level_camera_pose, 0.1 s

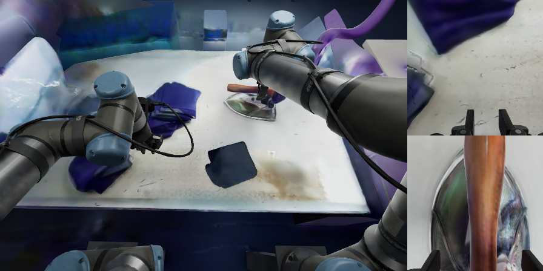R 233 653 581, 0 100 1, 15 -1 99, 88. L -197 619 289, 0 100 -1, 100 0 -1, 29. Camera 746, -1 87 49, 100 1 0
R558663395500600501515499599088 L451655322500600499600500499029

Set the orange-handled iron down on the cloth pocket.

R558664395500600501515499599088 L451655322500600499600500498030
